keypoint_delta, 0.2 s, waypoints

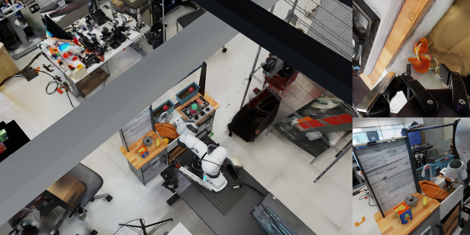R 76 3029 1739, 1 82 58, -18 57 -80, 58. Camera 3153, 1 86 51, 100 -1 0

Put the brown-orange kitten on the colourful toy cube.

R502511512504495505502502499
